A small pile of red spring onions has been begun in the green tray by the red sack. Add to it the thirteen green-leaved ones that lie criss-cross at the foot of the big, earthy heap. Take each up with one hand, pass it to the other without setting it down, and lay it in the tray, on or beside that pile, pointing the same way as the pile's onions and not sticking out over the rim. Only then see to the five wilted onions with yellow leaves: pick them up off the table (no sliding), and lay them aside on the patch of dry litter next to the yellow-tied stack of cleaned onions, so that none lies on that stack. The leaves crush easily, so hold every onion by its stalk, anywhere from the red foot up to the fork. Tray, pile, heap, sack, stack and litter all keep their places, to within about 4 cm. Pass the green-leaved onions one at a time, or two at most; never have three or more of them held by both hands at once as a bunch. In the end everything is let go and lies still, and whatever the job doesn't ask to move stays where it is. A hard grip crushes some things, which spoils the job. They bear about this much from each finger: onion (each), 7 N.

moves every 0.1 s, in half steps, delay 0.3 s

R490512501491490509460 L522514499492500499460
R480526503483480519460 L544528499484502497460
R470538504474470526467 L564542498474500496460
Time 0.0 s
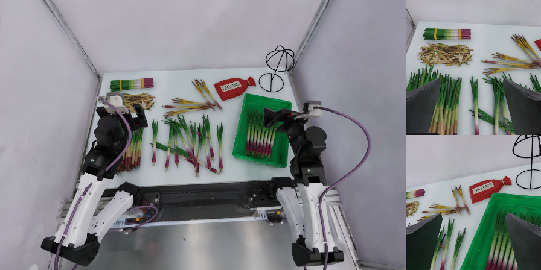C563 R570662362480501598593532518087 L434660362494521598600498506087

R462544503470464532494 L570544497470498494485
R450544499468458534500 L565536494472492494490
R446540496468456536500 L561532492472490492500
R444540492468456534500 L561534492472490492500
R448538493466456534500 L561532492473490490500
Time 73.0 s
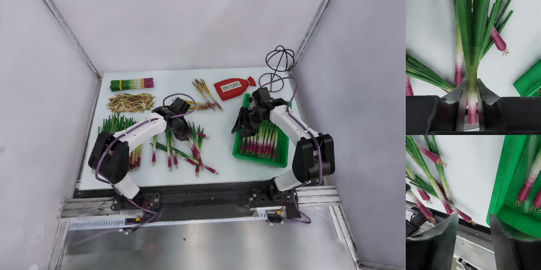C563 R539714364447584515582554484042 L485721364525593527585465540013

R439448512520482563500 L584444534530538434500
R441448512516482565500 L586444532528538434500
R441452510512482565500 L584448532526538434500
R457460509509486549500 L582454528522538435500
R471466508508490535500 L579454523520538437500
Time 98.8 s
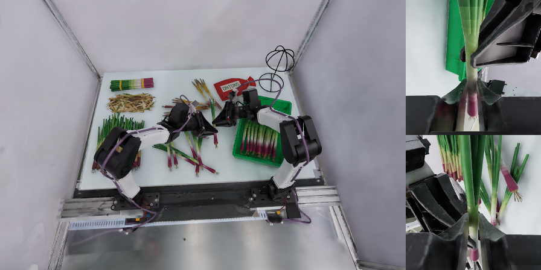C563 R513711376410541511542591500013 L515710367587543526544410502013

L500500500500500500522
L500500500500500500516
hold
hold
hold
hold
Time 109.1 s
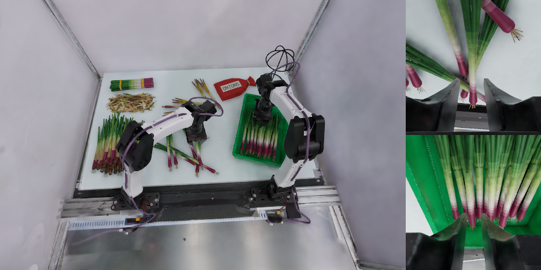C563 R567717378501600510597502475020 L493724358495599515598502519034

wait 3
L502514502500500500494
L504524502500502500494
L504536502500500500495
L508542505
L510542507
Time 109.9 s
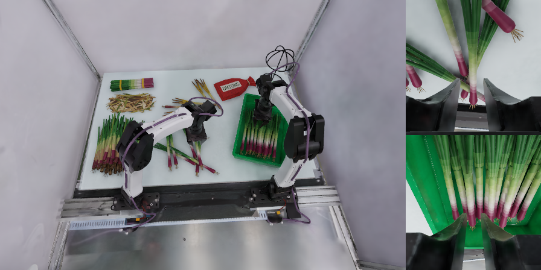C563 R567718378501600510597502475020 L493725358495599514598502519031

L511534509
L511532509
L509532509
L508534507
L506534504
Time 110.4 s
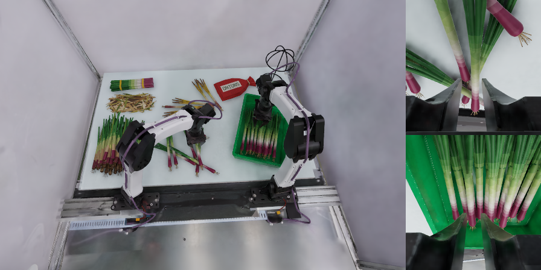C563 R567718378501600510597502475020 L492729357495599514598502519029

L508532505
L506534504
L506534504
L506534504
L506534504
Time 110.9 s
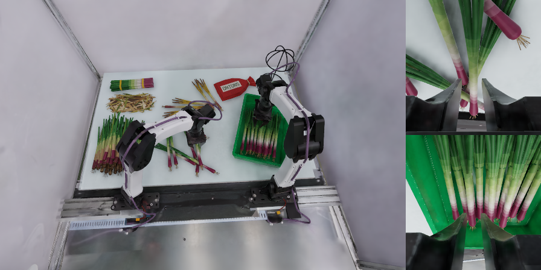C563 R567718378501600510597502475020 L493730358496599515598501519029

L506532502
L504530502
L504528502
L504526502
L504526502
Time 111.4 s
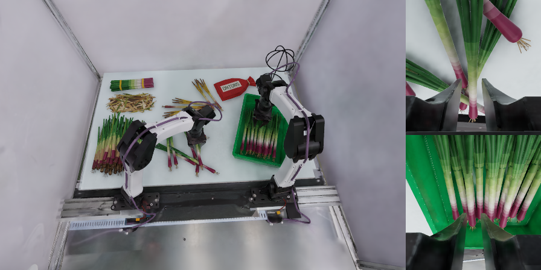C563 R567718378501600510597502475020 L493732358496599516598501519029

L504526502
L504522502
L502514500
hold
hold
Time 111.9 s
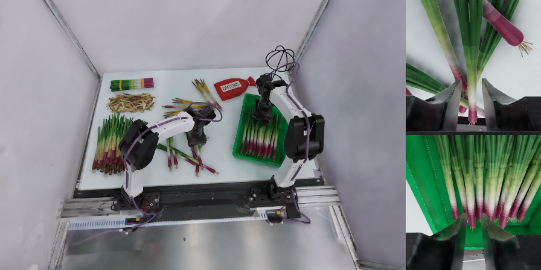C563 R567718378501600510597502475020 L493734358496599515598501519029

L502496500
hold
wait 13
L500496500500500498483
L500496502500500498483
L500498500500500498488
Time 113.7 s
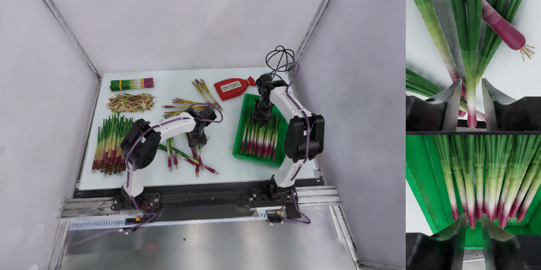C563 R567718378501600510597502475020 L493735358495599514598502519029

hold
hold
hold
R494478498502500502523 L500488500
R486458495502500506523 L500480498
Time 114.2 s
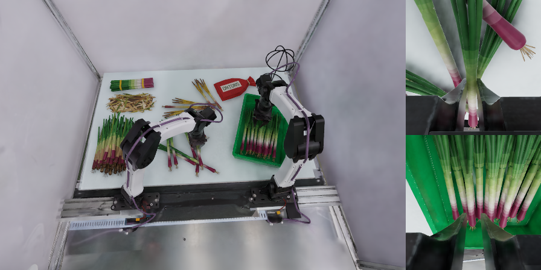C563 R567718378501600510597502475020 L493735358495599514598502519013

R467452490507496522516 L500458494
R447452480510492537500 L502438494
R432462467511488547500 L508420495505502490500
R426466463513486553500 L512412497507502480500
R422474467514486557500 L516422497508504466500
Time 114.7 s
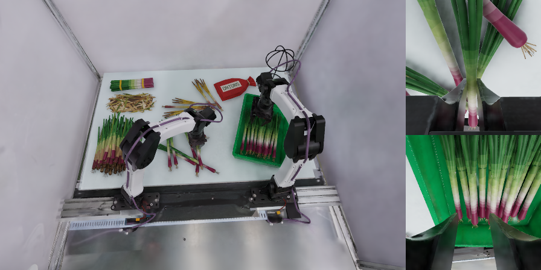C563 R565715379497599512597506475043 L493734357495599514598502518013

R420478473514484559500 L520434503509506456500
R417480476514482561500 L525454512509506449500
R415476478516482563500 L528468524510508447500
R415474478516482563500 L540476539512508443500
R415470478518482565500 L549476547514510439500
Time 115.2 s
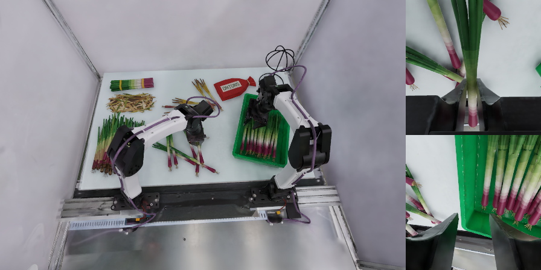C563 R553712374469594515592534481043 L495719355511598518598486517013

R413466480516482565500 L555478550516510435500
R413464480516482567500 L559476554518512433500
R413462480514484567500 L561472554518512433500
R413460476511484569500 L562468556521512431500
R413456476511484569500 L560464556521512429500
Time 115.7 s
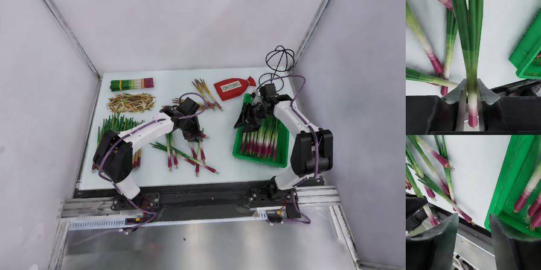C563 R541712370439578515578562490043 L498717359539590521589458515013

R415452476511482569500 L558462556519512429500
R437452484510486555500 L549464545516510445500
R459454489509490539500 L549466545514510445500
R478460495508492527500 L547478541512510447500
R487470491507494516500 L536488534507508454500
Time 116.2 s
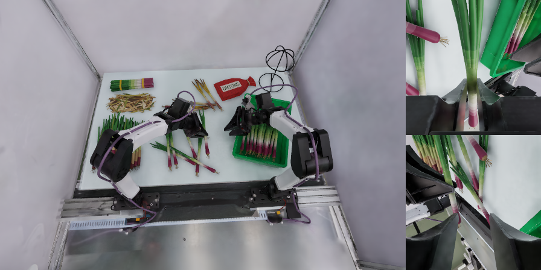C563 R528712366417554512554584495043 L505715366567570524570429509013

R491478487503494512500 L530492534506506466500
R493484486503494510500 L528484534508504474500
R495486486501496508500 L528480532507504478500
R497488488502496506500 L526484534507504482500
R498490494 L524484534507504484500
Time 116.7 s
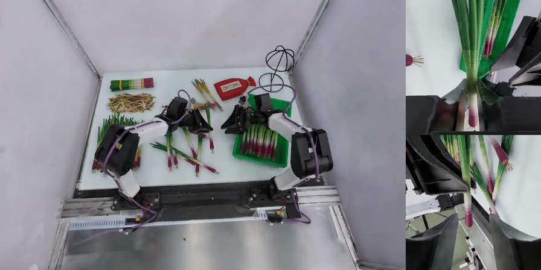C563 R524708367411544512544590499043 L510713371582553524553415505013

R498496498 L524480536509502485500
L524478536509502485500
L520480531507502486500
L518484527507502488500
R502504502 L513486523507502488500
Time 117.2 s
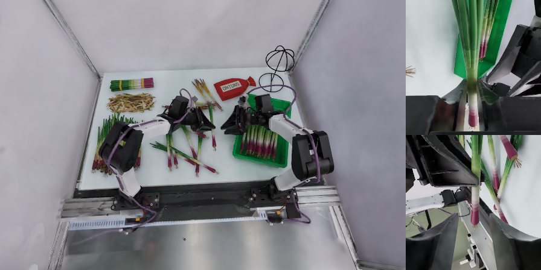C563 R523706365409540510541591500043 L513712373584549523549413505013

R502504502 L511488521507502490500
L511490519507504490500
L509492519507504490500
L509492517507502492500
L503490514504500494500
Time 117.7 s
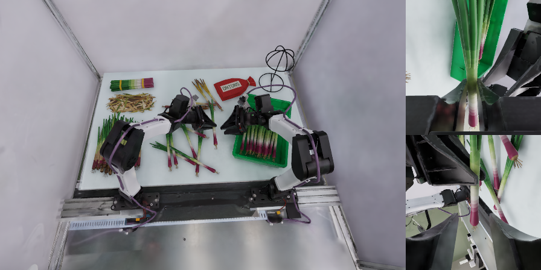C563 R523706365409540510541591500043 L514711375585547524547412504013

L501488508
L502490506
hold
hold
L498504498
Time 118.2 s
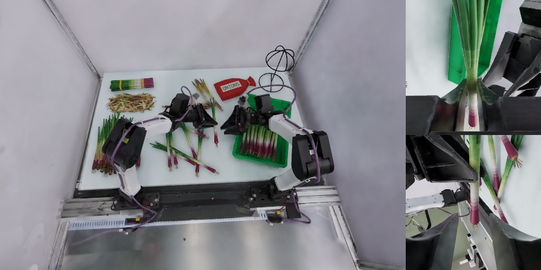C563 R523706365409540510541591500043 L515710377587543524544410502013

L498504498
L498504498
L498504498
L498504498
L498504498
L498504498
L498504498
L498504498
L498504498
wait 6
R484504499
R472508500
R472508500
R470512502
R474512504
R476514504
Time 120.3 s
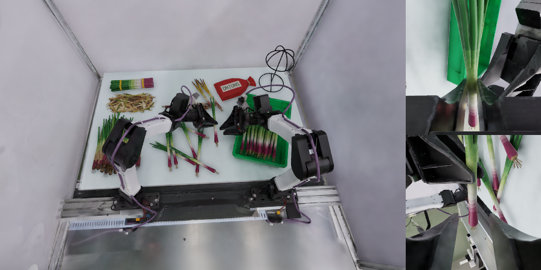C563 R522707365409541509542591500043 L516710377587543524544410502013

R476512502
R478510503
R480510503
R480510503
R482510503502504502500
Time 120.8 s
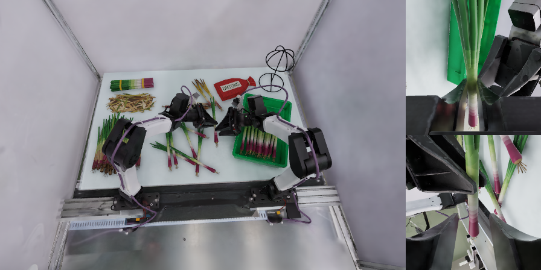C563 R517709365410542509542591500043 L515710377587543524544410502013

R488506503
R492502501
R496500504
R496500502
R496502500
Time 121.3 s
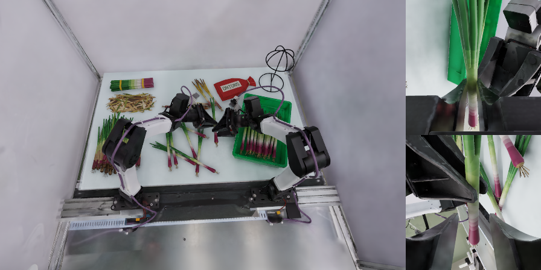C563 R514711365410542509542591500043 L515710377587543524544410502013

R496502500
hold
hold
hold
hold
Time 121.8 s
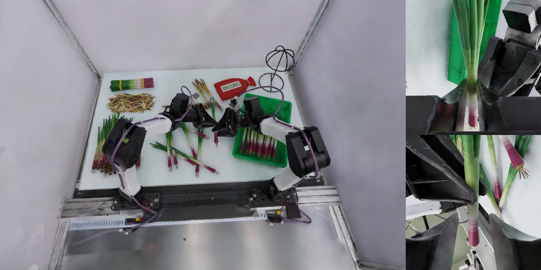C563 R514711365410541510542591500043 L515710377587543524544410502013

hold
hold
hold
R500500498500500500469
R500500498500500500469
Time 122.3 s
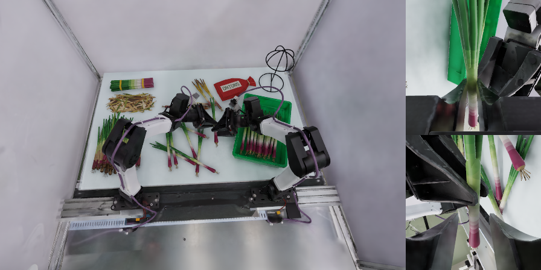C563 R514711365409541511541591500043 L515710377587543524544410502013

R500500500500500500478
hold
hold
hold
L502498500500500500521
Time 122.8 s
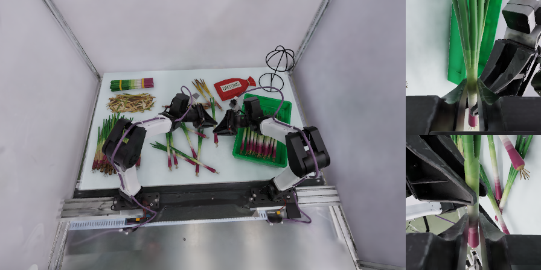C563 R514711365409541511541591500013 L515710377587543524544410502013

L500498500500500500521
L500498500500500500516
hold
hold
hold
hold
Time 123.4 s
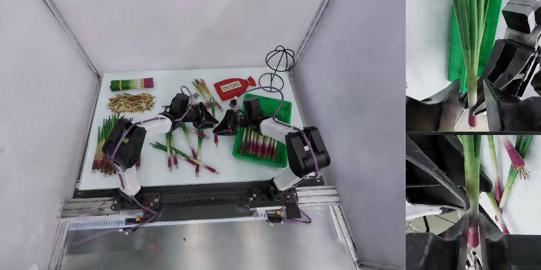C563 R514711365409541511541591500013 L515710377587543524544410502033

L478490497
L456480491
R526498500500502498500 L449480477499492512500
R552498497500502494500 L452478461498484524500
R578500495499504482500 L472486446498480534500
R597496490500506470500 L480504443495474540500
R599490485503504460500 L486526437489472545500
R599488485503504454500 L484540439483466549500
R603494481499504450500 L480542443479462549500
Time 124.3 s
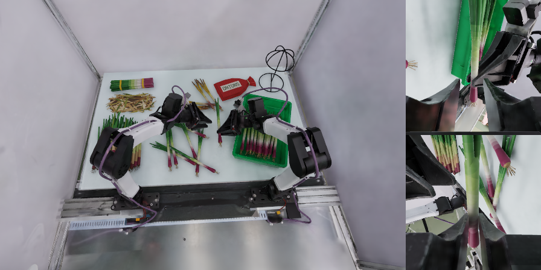C563 R520713366412545513545589496013 L507705374580550532551414507033

R610504477495504448500 L478538444479460549500
R612508473492506445500 L477528448479458547500
R612506471492506445500 L479516453481458545500
R612500471492504445500 L481506455481458541500
R612496473492504445500 L479506455479458541500
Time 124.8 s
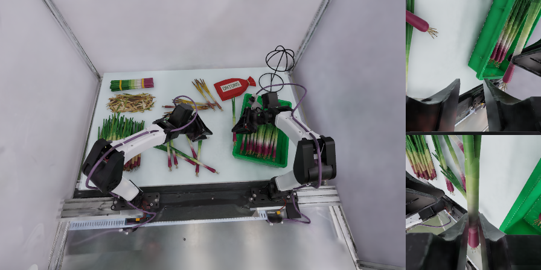C563 R538711366427566519566575494013 L506711361558573537570432523033

R614496475492504445500 L475512450477458541500
R614496473489506447500 L475520448473458542500
R616496474487506447500 L474532444471458544500
R616494474487506447500 L470538442467458546500
R616498476485506447500 L468538440467458546500
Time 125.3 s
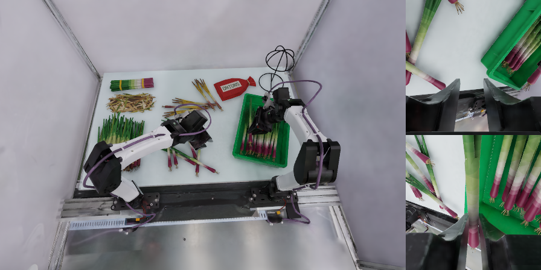C563 R556712365451585520585552486013 L506710352534586537576451543033

R614506473483506447500 L468536440467458546500
R606526473481506447500 L468542442465460544500
R596544476479506447500 L468546446465460542500
R570540479483504459500 L469538458474470534500
R549552479486502471500 L474542464480478525500
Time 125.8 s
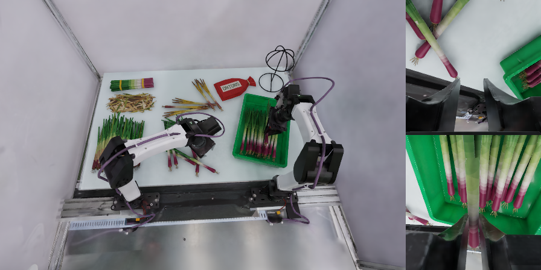C563 R575712364479596518594525479013 L505715342508597525572477566033

R533556482489500483500 L480544467485486519500
R525558486491500487500 L484546469487490515500
R521548491493498491500 L482550469487492517500
R518542495496498494500 L484542473489494515500
R516536495496498494500 L489530479491496511500
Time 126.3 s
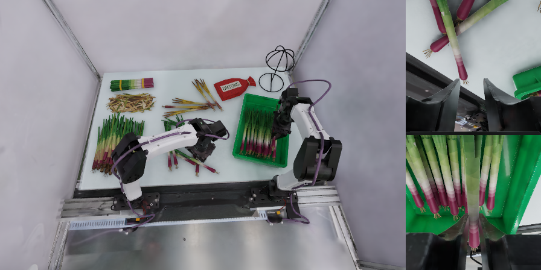C563 R584719362497599513597506475013 L503720339494599514563492577033

R515534491496498494500 L491522481493498510500
R513532489494500496500 L489520481493500510500
R513526489494500496500 L489520481493500510500
R513524489494498496500 L487520481493500512500
R513524489494498496500 L489518483493500510500
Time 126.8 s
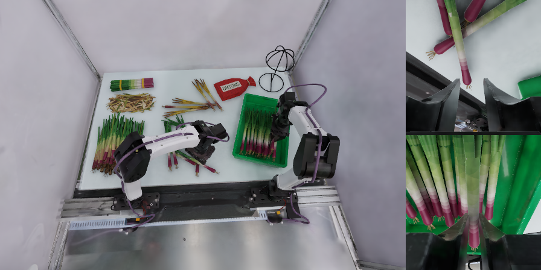C563 R585725362498599513597505475013 L502724337492599511561496579033

R513524485492498495500 L489512487495500510500
R511524485492500495500 L489506491498500506500
R511520485492500495500 L490500495
R511516485492500495500 L494498498
R511512485492500495500 L498496500
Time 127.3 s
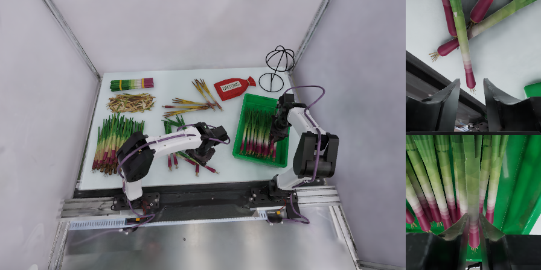C563 R585728363499599513597505476013 L501726335489599509561500579033

R511512483492500495500 L500496502
R511512483492500495500 L502496502
R511512483492500497500 L502496504
R509508485492500497500 L502496504
R509506489494500498500 L502496504
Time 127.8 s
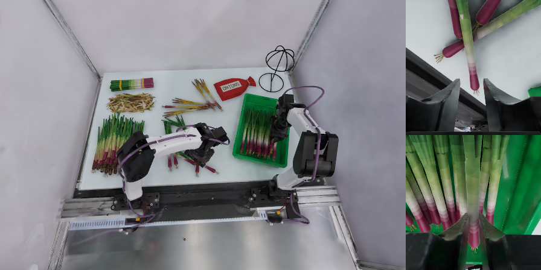C563 R585729363499599514597504475013 L500727335487599508561502579033

R505502490 L502496504
R503500492 L502496502
R500500494 L502496504
R500498494 L502496502
R498498496 L502496502
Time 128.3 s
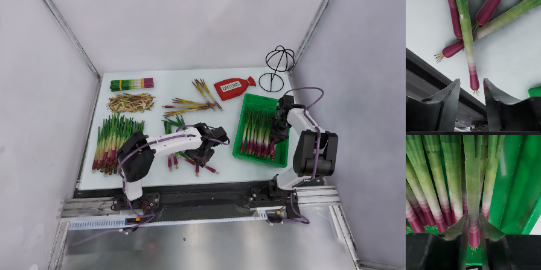C563 R586730362500599511597502475013 L500727335487599508561502579033

R498498496 L502496502
L502496502
L502496502
L502496502
L502496502
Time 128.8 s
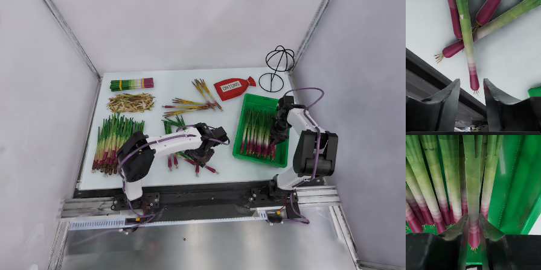C563 R586730361501599510597502475013 L500727335487599508561502579033

L502496502
L502496502
hold
hold
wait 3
R500498502500500500507 L502512498500502500495
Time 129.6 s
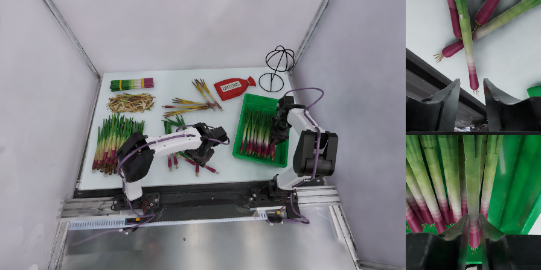C563 R586730361501600510597502475013 L500726335487599509561501579033

R500498502500498500507 L500526496500504502495
R500488502502498500506 L500544496
R500478502 L496562494
R500460502 L496562494
R500446506 L498556496
R501446512 L500544498
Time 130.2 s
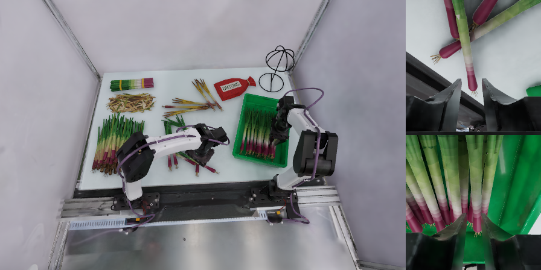C563 R586730360500600509597502475020 L501728335488599510561500579029

R501448510 L496540496498502506500
R500456504 L494538494497502508500
R500460502 L491536491495502508500
R500462504 L491536491495502508500
R500462506 L489536491495502510500
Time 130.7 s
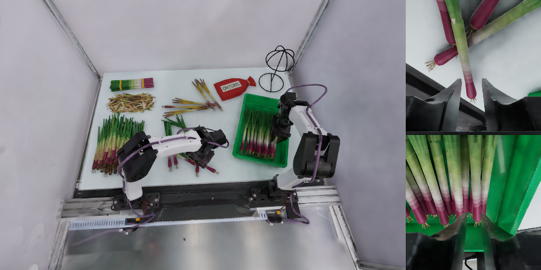C563 R586724361500600509597502475020 L501732335490599511561497579029

R500466506 L489534491495502510500
R499472508 L491536491495502510500
R499478508 L491538491495502508500
R499480508 L491538491495502508500
R499482510 L492530493496502506500
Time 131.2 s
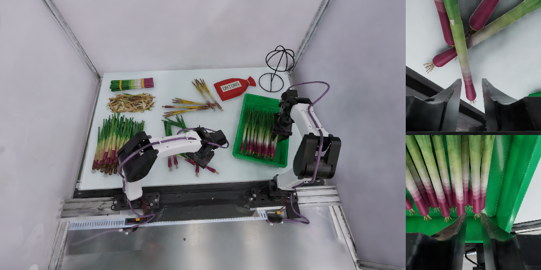C563 R586720360500600508597502475020 L502733336490599512561497579029

R499482510506500500500 L494524494496502504500
R501484510506500500500 L494522494496502506500
R500490506 L492520493496502506500
R500496502 L492520493496502506500
L492518493496502506500
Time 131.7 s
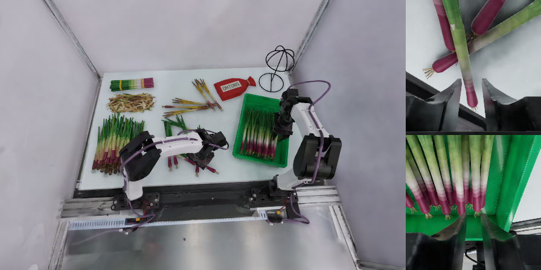C563 R586719360500600509597502475020 L501736335489599511561498579029

L494516494
L494510494
L498504496
hold
hold
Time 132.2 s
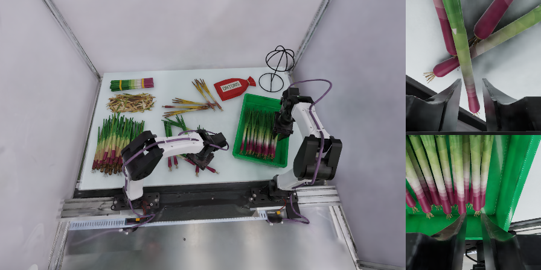C563 R586718361501600510597502475020 L500738335487599510562501579029

hold
L500500498500500498482
L500500498500500498482
L500500500500500500487
L504496500
L504496502
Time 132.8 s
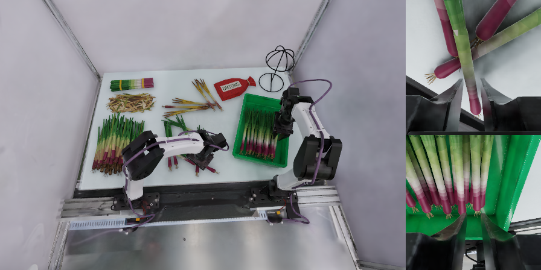C563 R586718361501599510597502476020 L500739334486599509562501578019

L504496502
L504486500
L506476500
L508458499
L510442499
L510426499504502494500
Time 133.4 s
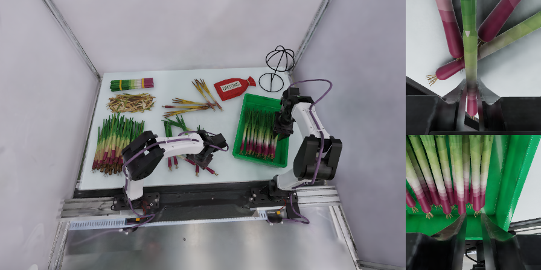C563 R587718361501599510597502475020 L500739334486599509562502578013

L508416497507506492500
R490480503502498502523 L506418500515514485500
R480456505502498506523 L507420509524522478500
R451454511505494520516 L509432519530528472500
R423462513508492537500 L508446527532532470500
